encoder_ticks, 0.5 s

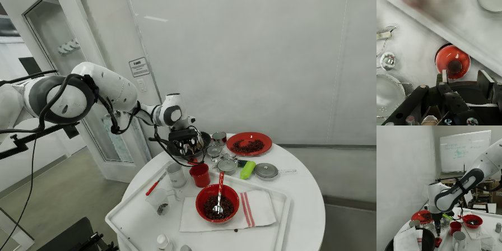R joints 6 54 6 -78 -4 132 -28, 720 141 93, 1 2 -100, -66 75 1, 42. Camera 290 -461 566, 57 72 -39, 70 -68 -24
2116,2660,2122,1160,1997,3545,1729,42

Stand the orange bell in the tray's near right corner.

2116,2691,2124,1196,1980,3532,1726,42
